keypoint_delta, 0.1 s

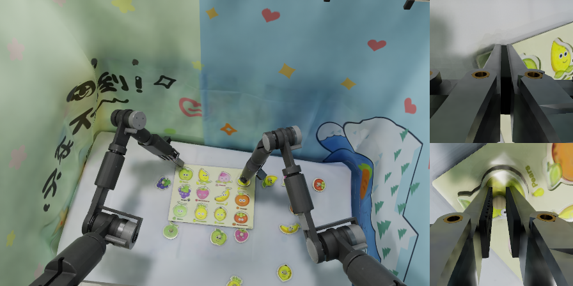R 124 1287 571, -12 99 9, -58 1 -81, 11. L -116 1293 635, 50 87 -3, 82 -48 -31, 0. Camera 1316, 1 87 49, 100 -1 0

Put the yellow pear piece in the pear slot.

R501504499497501494502501502
